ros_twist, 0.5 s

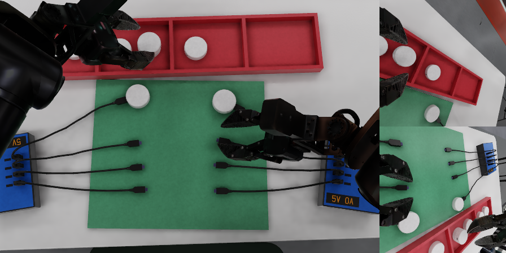R 456 -70 44, 14 70 -70, 98 -19 0, 33. L 643 92 68, 30 -56 -78, -87 -48 1, 60. Camera 298 4 842, 21 -1 -98, 1 -100 1

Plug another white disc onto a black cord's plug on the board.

right_twist: {linear: {x: -0.013, y: -0.026, z: -0.002}, angular: {x: 0.06, y: -0.01, z: -0.02}}
right_gripper: {position: 0.033}
left_twist: {linear: {x: 0.015, y: -0.007, z: -0.001}, angular: {x: 0.02, y: 0.01, z: 0.05}}
left_gripper: {position: 0.061}
